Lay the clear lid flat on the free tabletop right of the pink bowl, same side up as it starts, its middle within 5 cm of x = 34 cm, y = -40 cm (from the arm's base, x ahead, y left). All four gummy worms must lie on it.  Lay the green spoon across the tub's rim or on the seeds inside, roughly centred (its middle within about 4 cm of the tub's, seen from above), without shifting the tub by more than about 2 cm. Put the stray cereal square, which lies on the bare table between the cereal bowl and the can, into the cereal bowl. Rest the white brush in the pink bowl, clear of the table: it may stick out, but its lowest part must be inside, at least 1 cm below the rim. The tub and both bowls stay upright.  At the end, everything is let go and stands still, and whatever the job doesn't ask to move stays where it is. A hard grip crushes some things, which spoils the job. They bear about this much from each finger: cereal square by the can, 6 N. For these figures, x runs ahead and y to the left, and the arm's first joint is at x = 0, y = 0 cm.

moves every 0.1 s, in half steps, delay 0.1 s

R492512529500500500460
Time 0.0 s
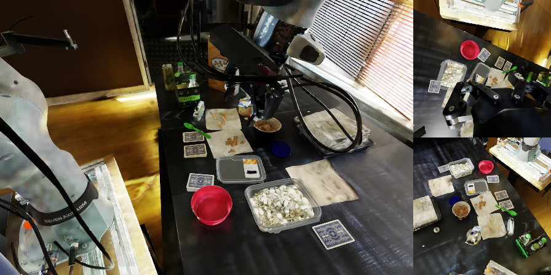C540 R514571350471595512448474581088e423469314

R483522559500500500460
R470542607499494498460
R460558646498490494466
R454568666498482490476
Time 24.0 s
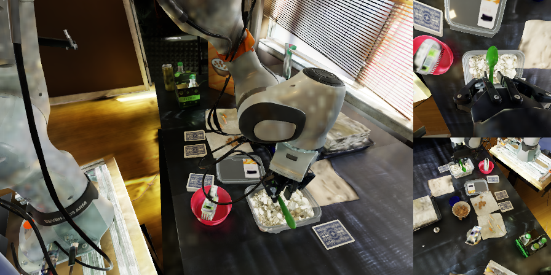C540 R546625327500600500598500520034e457482329

R448452616
R431468654
R420484669
R419496672495498504506
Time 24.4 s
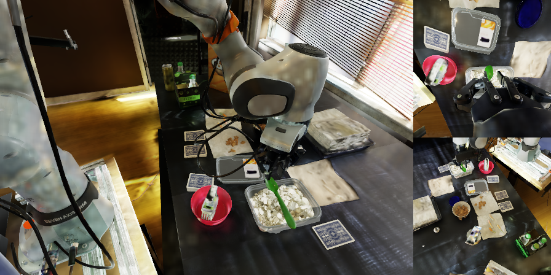C540 R543618345502600502598498520034e451479331

R421500666495496504506
R428500661495496504500
R432500660494494502500
R436500660494494502500
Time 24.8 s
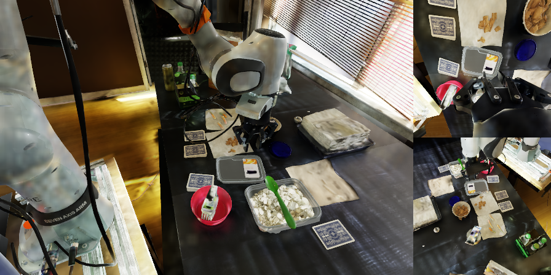C540 R530618376500600503597499524040e446478338

R441500662494494500500
R446502665492494501500
R452508667490494502500
R455514670490494502500
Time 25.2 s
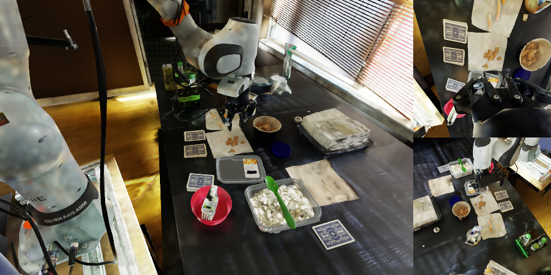C540 R521616398501600504596498528040e442479344

R458518671490494502500
R458522673490496502500
R458522673490496502500
R459532675489498500500
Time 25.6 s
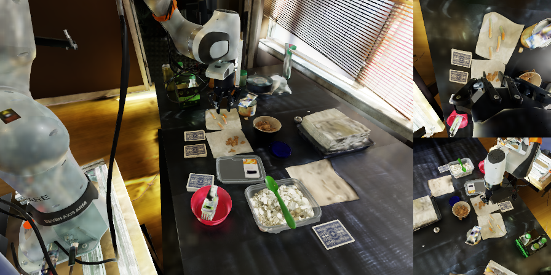C540 R511615425500600504595499533040e441483354

R461544674491498499500
R469582651491500499500
R478618626491502499500
R492634581489504500500
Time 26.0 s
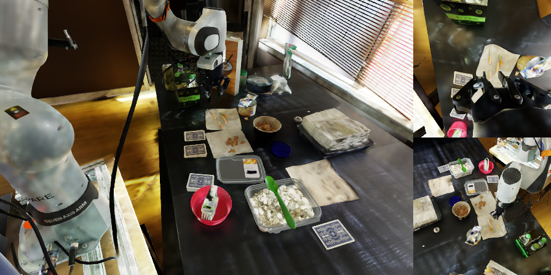C540 R502620451500600504594499535040e442493367

R504636548491504499500
R511612528493504499500
R512588519497504497500
R509564516
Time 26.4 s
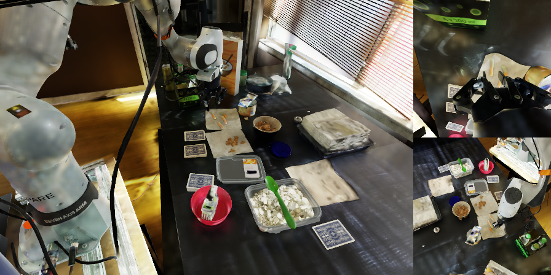C540 R502634455499600501593501536040e444503375

R506548515
R503538514
R503534512
R503530512
